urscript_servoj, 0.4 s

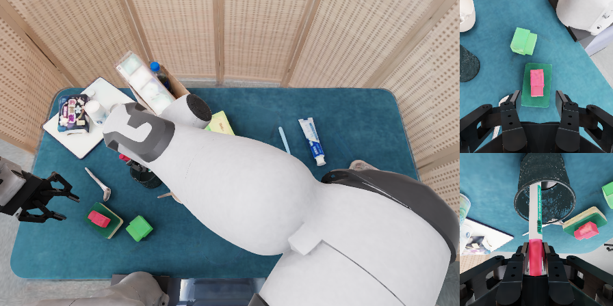R joints 45 20 4 -119 73 147 23, 385 283 165, -12 67 -73, -99 -16 1, 18. L joints 4 -11 41 -150 -2 116 116, 238 442 153, -21 -41 -89, -89 45 1, 46. Camera 151 -4 855, 36 0 -93, 4 -100 2
servoj([0.7893, 0.3575, 0.0646, -2.0805, 1.2745, 2.5736, 0.3942]) # right
rq_move(202) # right
servoj([0.0729, -0.1937, 0.7166, -2.6250, -0.0351, 2.0185, 2.0208]) # left
rq_move(118) # left

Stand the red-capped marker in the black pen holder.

servoj([0.7774, 0.3979, 0.0769, -2.0941, 1.3315, 2.6143, 0.3131]) # right
rq_move(255) # right
